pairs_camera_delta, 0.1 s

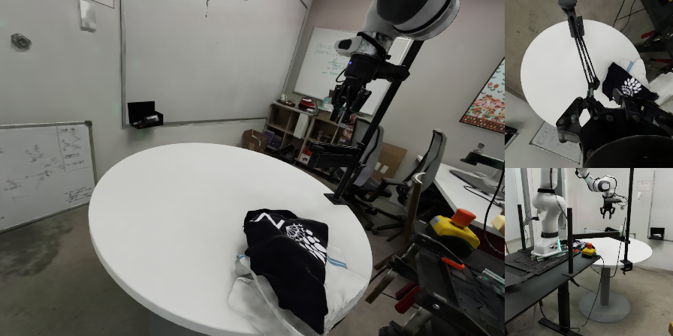R 252 -144 603, -29 87 39, 17 45 -88, 51. Camera 274, 26 -87 -41

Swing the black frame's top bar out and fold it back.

position x=-6 y=+12 z=+41 rotation rx=+4.0 ry=-9.9 rz=-6.0 grip=-4
